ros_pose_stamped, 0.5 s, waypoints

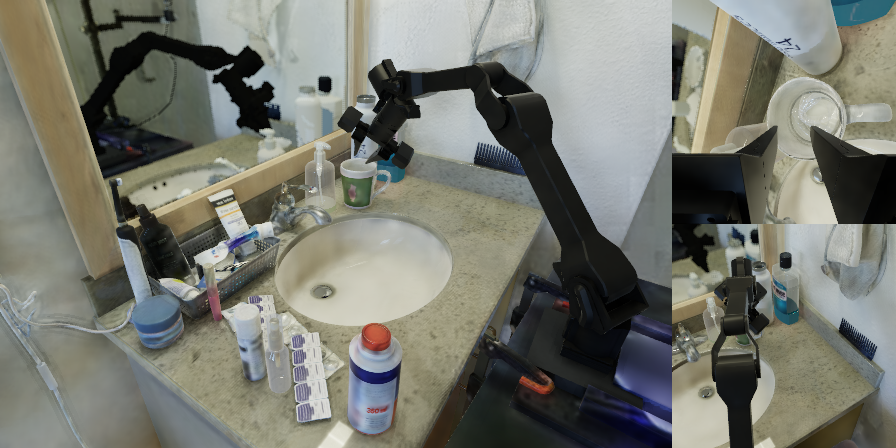R 549 -255 138, 59 -14 -80, -79 -32 -52, 30. Camera 63 551 496, 50 -71 -51, -82 -57 0
pose: {position: {x: 0.5494, y: -0.2548, z: 0.1383}, orientation: {x: -0.760, y: 0.568, z: -0.292, w: 0.126}}
gripper: {position: 0.0296}

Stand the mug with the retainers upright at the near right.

pose: {position: {x: 0.5437, y: -0.2418, z: 0.1307}, orientation: {x: -0.900, y: 0.298, z: -0.311, w: 0.065}}
